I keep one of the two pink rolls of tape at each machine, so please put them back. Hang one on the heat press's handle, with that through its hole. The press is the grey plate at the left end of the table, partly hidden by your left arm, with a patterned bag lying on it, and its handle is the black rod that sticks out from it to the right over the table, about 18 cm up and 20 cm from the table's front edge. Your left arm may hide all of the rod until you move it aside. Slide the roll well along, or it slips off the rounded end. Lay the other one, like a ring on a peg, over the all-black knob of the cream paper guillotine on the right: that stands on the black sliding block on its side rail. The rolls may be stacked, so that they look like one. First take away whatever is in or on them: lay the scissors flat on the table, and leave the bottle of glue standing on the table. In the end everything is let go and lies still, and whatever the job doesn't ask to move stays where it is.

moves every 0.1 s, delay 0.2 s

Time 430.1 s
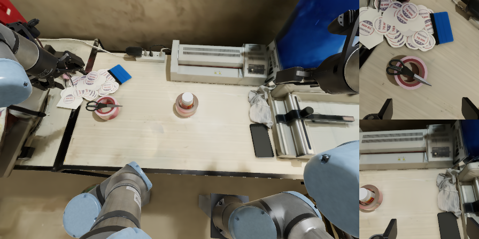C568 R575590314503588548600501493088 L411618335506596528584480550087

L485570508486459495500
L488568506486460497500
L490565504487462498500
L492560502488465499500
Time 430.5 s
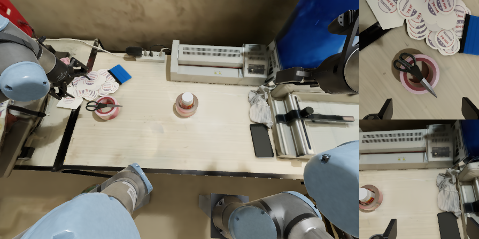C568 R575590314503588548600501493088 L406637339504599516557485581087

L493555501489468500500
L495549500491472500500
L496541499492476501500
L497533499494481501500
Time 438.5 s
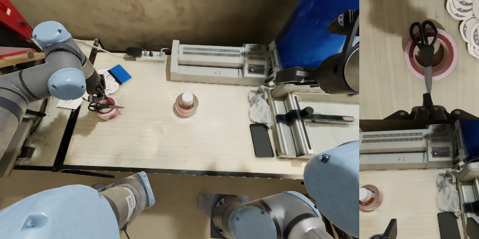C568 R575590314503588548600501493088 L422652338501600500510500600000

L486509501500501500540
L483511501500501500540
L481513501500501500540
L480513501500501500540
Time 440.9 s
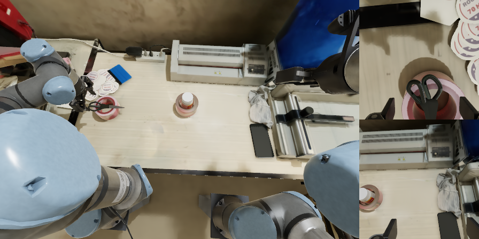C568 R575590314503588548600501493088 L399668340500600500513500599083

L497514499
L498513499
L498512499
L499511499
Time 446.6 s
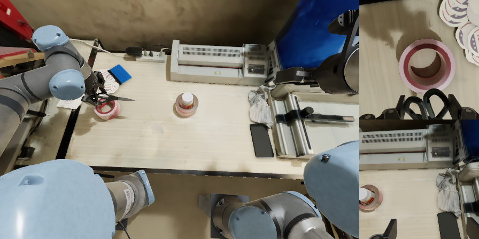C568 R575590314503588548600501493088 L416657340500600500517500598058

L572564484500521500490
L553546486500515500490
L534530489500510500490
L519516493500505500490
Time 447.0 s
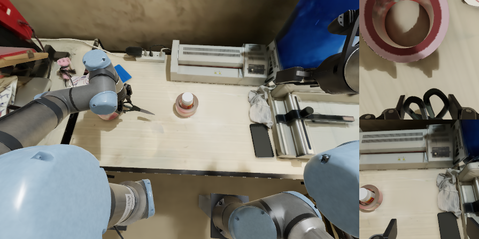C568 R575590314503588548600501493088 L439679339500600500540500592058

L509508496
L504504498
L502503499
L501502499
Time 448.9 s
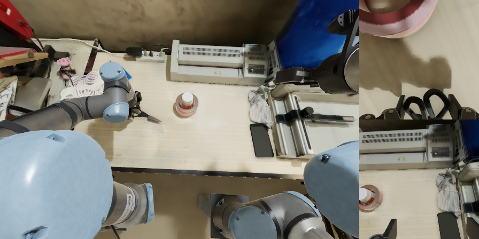C568 R575590314503588548600501493088 L446687336500600500546500589058

L500504501
L499504501
L499504500
L499504500
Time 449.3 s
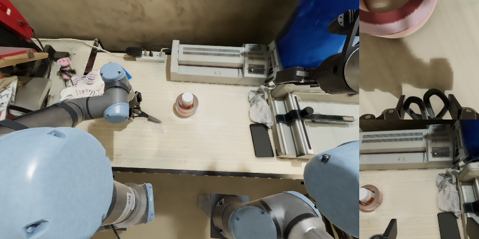C568 R575590314503588548600501493088 L446688336500600500546500589058

L499504500
L500503500
L500502500
hold
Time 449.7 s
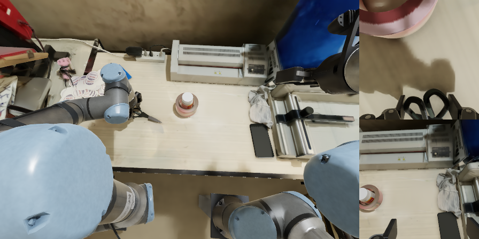C568 R575590314503588548600501493088 L446689336500600500546500589058

hold
hold
hold
L500500500500501500516
L500500500500501500516
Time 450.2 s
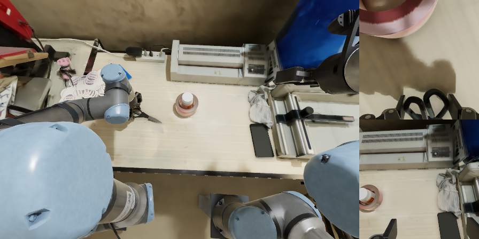C568 R575590314503588548600501493088 L446689336500600500546500589058

L500500500500501500516
L500500500500500500516
L500490500500500500514
L500481500
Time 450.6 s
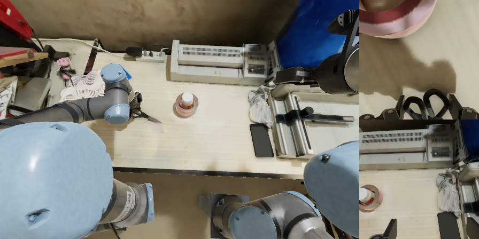C568 R575590314503588548600501493088 L446689336500600500546500589059

L494467503
L488456507
L482455510
L478457511
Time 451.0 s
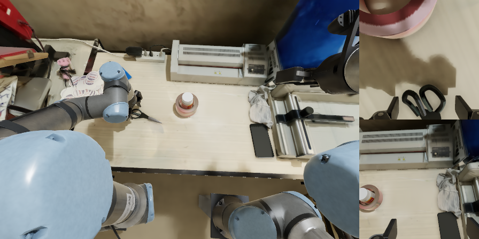C568 R575590314503588548600501493088 L445686336500600500547500589074

L479465511
L481472509
L487481507
L492488504
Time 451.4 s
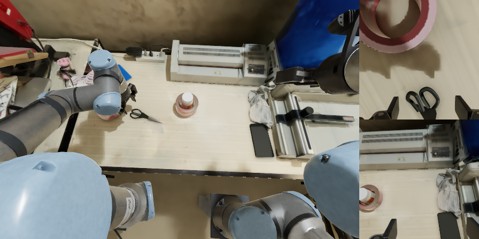C568 R575590314503588548600501493088 L441676339500600500547500589074

L495493503
L497496501
L498497501
L499498501
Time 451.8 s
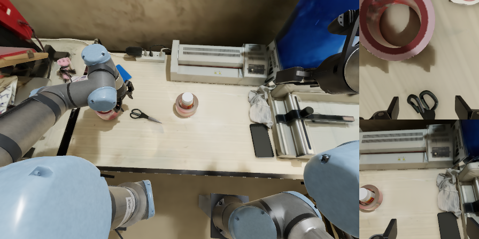C568 R575590314503588548600501493088 L439672340500600500547500589074

hold
hold
hold
hold
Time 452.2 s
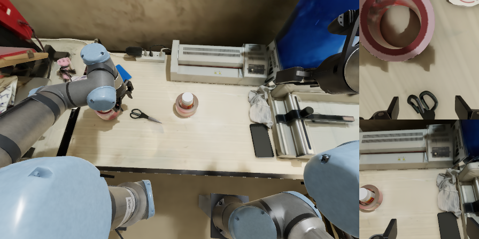C568 R575590314503588548600501493088 L438672340500600500546500589074

hold
R496503504499500500500
R485512516496499501500
R469526533492499502500
R448543551488499504500
R427563566483498504500
R407584573479498504500
R423570558483499503500
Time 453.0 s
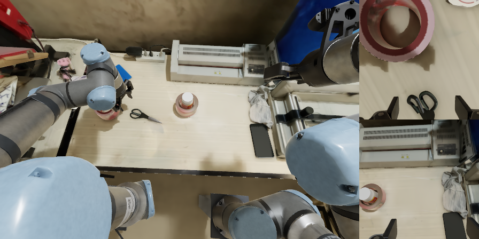C568 R571594319501590544600502493088 L438672341500600500546500589074

R413584555481499502500
R405597548480500501500
R424579536484500500500
R416592531483500499500
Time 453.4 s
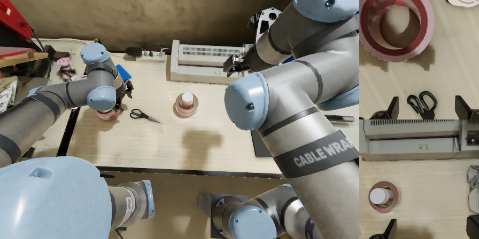C568 R549614337498596527600504494088 L438672341500600500546500589074

R416598523482500498500
R433579516486500499500
R434581510486500498500
R443574505488501498500
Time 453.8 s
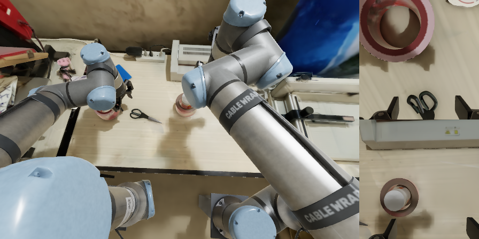C568 R529635345498599513600503493088 L438672341500600500546500589074

R453562502490501498500
R467544501493501498500
R480527500496500499500
R489514500
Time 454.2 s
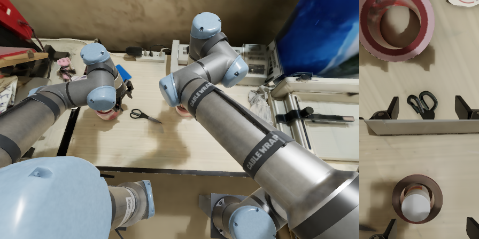C568 R517652347499600503600501493088 L438672340500600500546500589074

R494507500
R497503500
R498501500
hold
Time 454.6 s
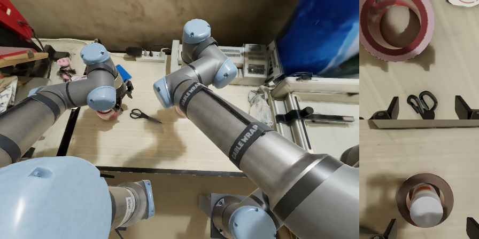C568 R512658347500600500600500493088 L438672340500600500546500589074

hold
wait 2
R500505501500500500488
R499509501500500500488
R499510501500500500488
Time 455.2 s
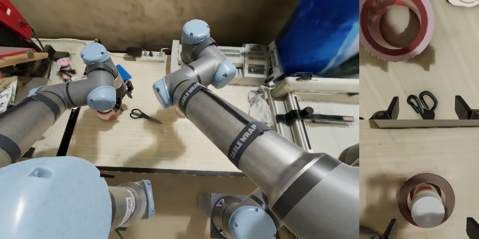C568 R512658347500600500600500493088 L438672340500600500546500589074

R500513500
R500514500
R500513500
R500513499
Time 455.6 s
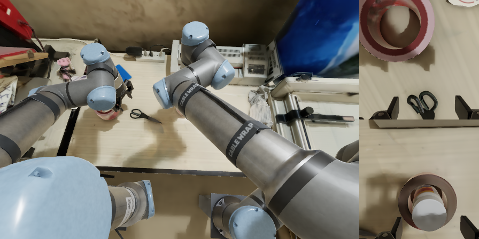C568 R511660348500600500600500493076 L438672340500600500546500589074

R500513499
R500513499
R500512499
R500511499
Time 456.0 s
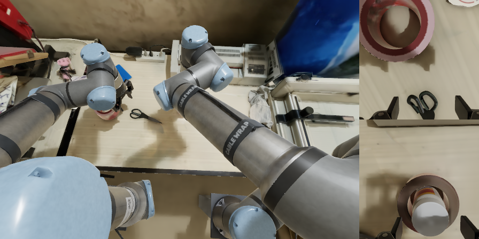C568 R511663348500600500600500493076 L438672340500600500546500589074

R501510499
R501509499
R501508499
R501508499
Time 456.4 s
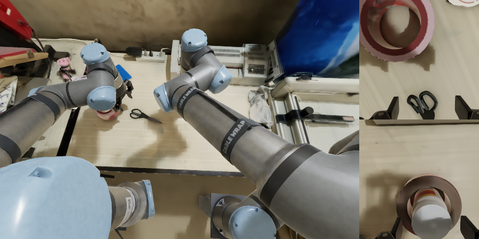C568 R511666348500600500600500493076 L438672340500600500546500589074

R501507499
R501506500
R501506500
R501505500
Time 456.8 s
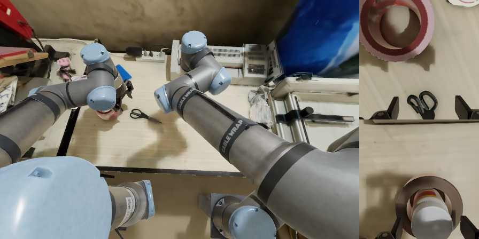C568 R511668348500600500600500493076 L438672340500600500546500589074

R501505499
R501505499
R501505499
R501505499
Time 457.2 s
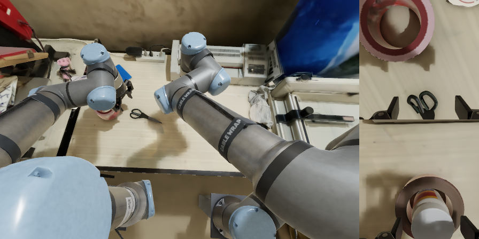C568 R511669348500600500600500493076 L438672340500600500546500589074

R501505499
R501505499
R501505499
R501504499
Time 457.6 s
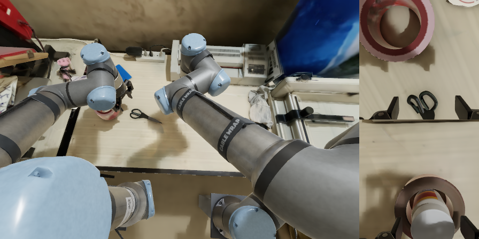C568 R511670348500600500600500493076 L438672340500600500546500589074

R501503499
R501502499500500500460
R501501499500500500460
R501501499500500500460
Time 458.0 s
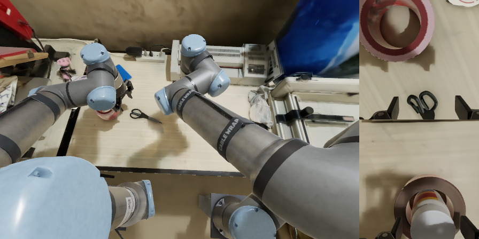C568 R511670348500600500600500493076 L438672340500600500546500589074

R501500500
R500500500500500500460
R500499500500500500460
R500499500500500500460
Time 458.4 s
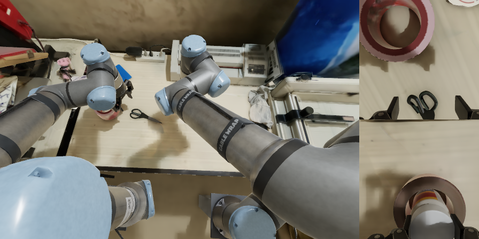C568 R511671348500600500600500493053 L438672340500600500546500589074

R500499500500500500460
R500485500
R500471500
R500450500
R499431501
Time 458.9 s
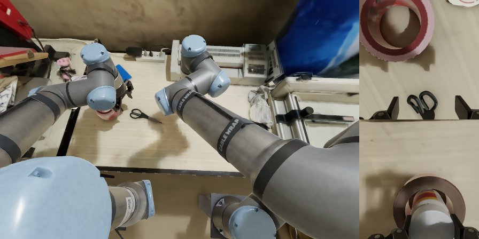C568 R511670347500600500600500493053 L438672340500600500546500589074

R503424490
R506422479
R509430470
R510438466
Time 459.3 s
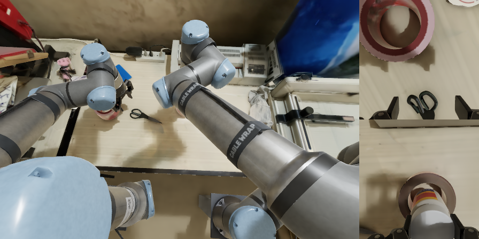C568 R511657347500600500600500493053 L438672340500600500546500589074

R509451468
R508460472
R505473481
R503483488
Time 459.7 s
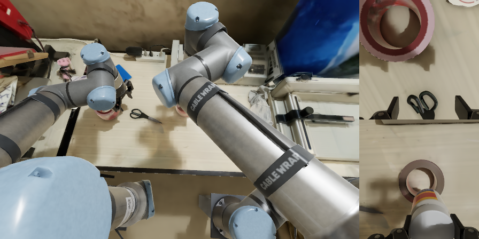C568 R513642339500600500600500493053 L438672340500600500546500589074

R502490494
R501494497
R500496499
R500497499
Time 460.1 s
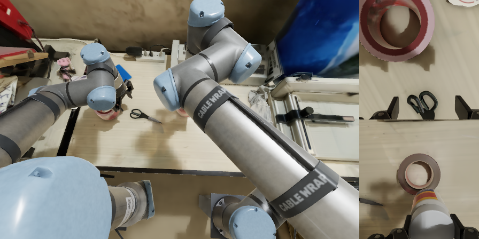C568 R515637336500600500600500493053 L438672340500600500546500589074

hold
hold
hold
hold
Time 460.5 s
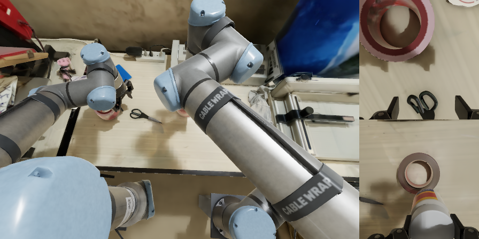C568 R515636335500600500600500493053 L438672340500600500546500589074

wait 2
R501509495
R504529481
R510555461
R516576443
R522585434
R522575440
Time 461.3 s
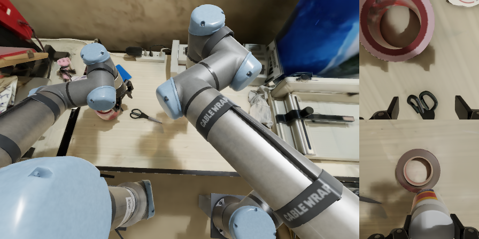C568 R515642331500600500600500493053 L438672340500600500546500589074

R517554456
R512533472
R507518485
R504509492
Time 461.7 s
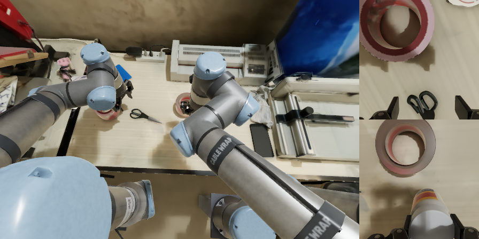C568 R520659318500600500600500493053 L438672340500600500546500589074

R502504496
R501502498
hold
hold
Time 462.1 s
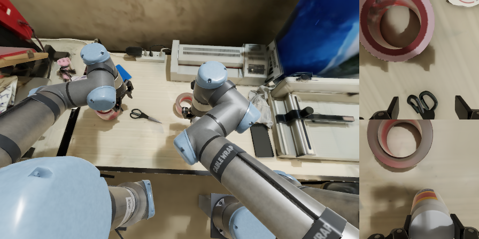C568 R521662315500600500600500493053 L438672340500600500546500589074

hold
R500502501
R500505501
R500507501
R500509500
R500508500
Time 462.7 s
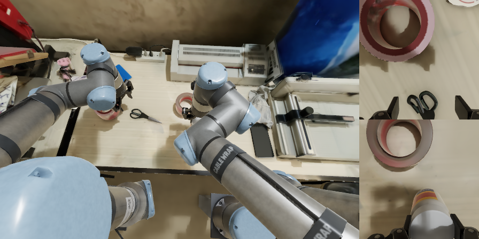C568 R521663315500600500600500493053 L438672340500600500546500589074

R500508500
R500507500
R500507500
R500507500
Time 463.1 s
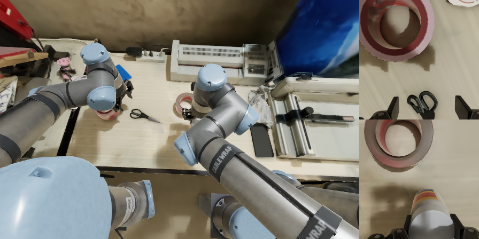C568 R521665315500600500600501493053 L438672340500600500546500589074

R500507501
R500506501
R500506501
R500505500
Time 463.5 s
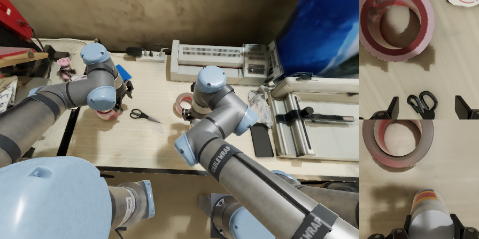C568 R521666315500600500600501493053 L438672340500600500546500589074

R500504500
R500504500
R500504500
R500505500
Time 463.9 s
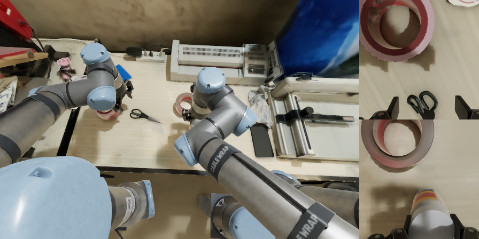C568 R521668315500600500600501493053 L438672340500600500546500589074

R500505500
R500505500
R500505501
R500505501
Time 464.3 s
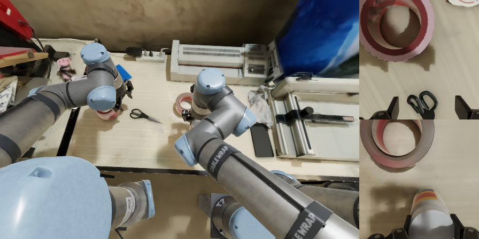C568 R521668315500600500600501493053 L438672340500600500546500589074

R500505501
R500504500
R500503500
hold
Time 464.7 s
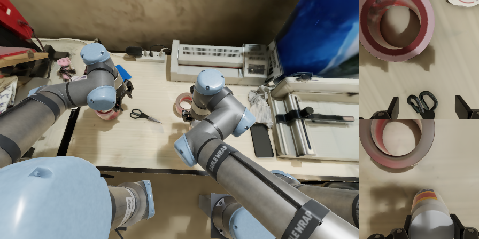C568 R521669315500600500600501493053 L438672340500600500546500589074

hold
hold
hold
R500500500499500499523
R500500500499500499523
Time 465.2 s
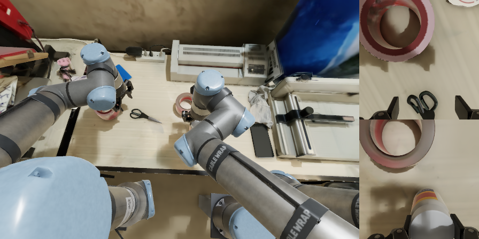C568 R521670315500600500600500493053 L438672340500600500546500589074

R500499500500500500523
R500499501500500500523
R500488501500500500519
R500478500
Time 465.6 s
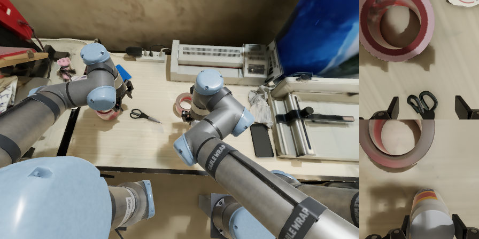C568 R521670315500600499600500493066 L438672340500600500546500589074

R500468502
R500462505
R501465508
R501471510
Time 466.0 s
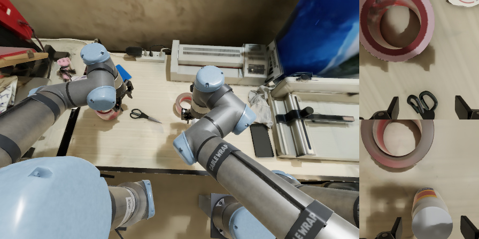C568 R521666315500600499600500493076 L438672340500600500546500589074

R501480508
R501488506
R501493503
R501496502
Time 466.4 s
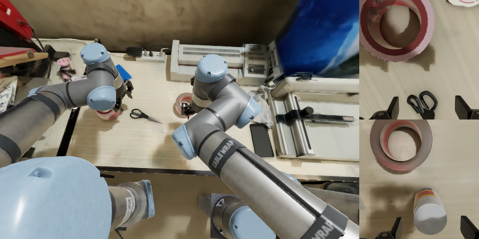C568 R521659317500600499600500493076 L438672340500600500546500589074

R501498501
hold
hold
hold
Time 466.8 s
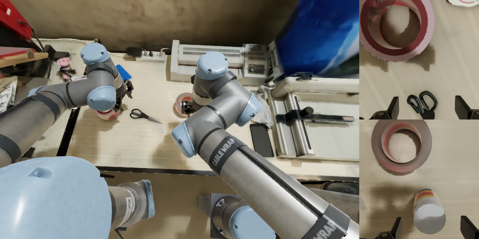C568 R521658318500600499600500493076 L438672340500600500546500589074

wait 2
R499503508
R498511529
R498522557
R501536581
R506545592
R509544582
R508534559
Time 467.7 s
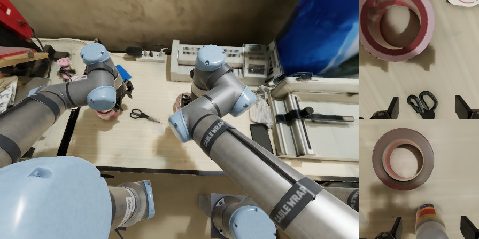C568 R521662329500600500600500493076 L438672340500600500546500589074

R506523536
R504513519
R502507509
R501504504
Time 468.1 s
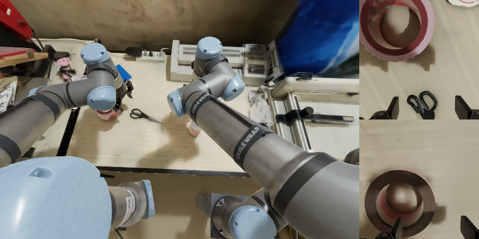C568 R523670344500600499600500493076 L438672340500600500546500589074

R500502502
hold
hold
hold
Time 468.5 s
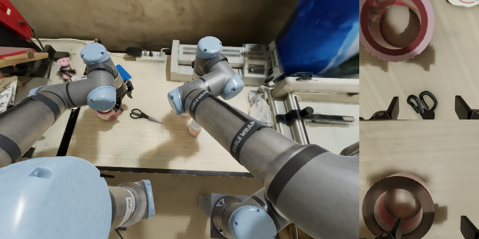C568 R523671346500600499600500493076 L438672340500600500546500589074

hold
hold
R500505499501500500472
R500509499501500500472
R500510499501500500472
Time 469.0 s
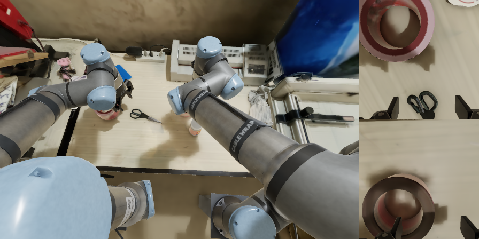C568 R523671347500600499600500493076 L438672340500600500546500589074

R500513499
R500513499500500500487
R500513499
R500513499
